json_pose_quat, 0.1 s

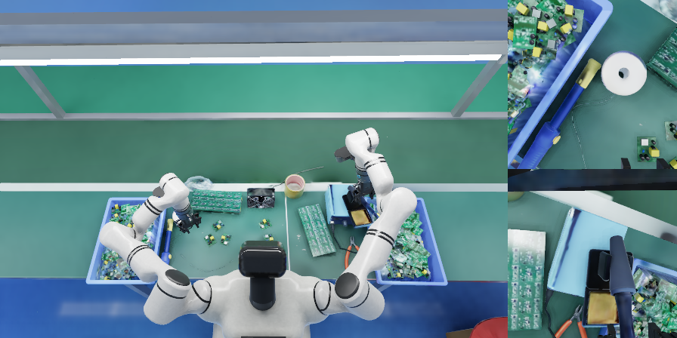R 383 -388 222, -11 -26 -96, 34 -92 21, 42. L 295 266 143, 0 0 -100, 57 -82 0, 33. Camera -149 9 1279, 53 2 -85, 1 -100 -1
{"right": {"position": [0.383, -0.388, 0.222], "rotation": [0.120, 0.976, 0.166, -0.076], "gripper": 0.042}, "left": {"position": [0.295, 0.266, 0.143], "rotation": [0.001, -0.954, -0.301, 0.000], "gripper": 0.033}}

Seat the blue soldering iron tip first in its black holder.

{"right": {"position": [0.386, -0.384, 0.236], "rotation": [0.120, 0.976, 0.167, -0.073], "gripper": 0.043}, "left": {"gripper": 0.034}}
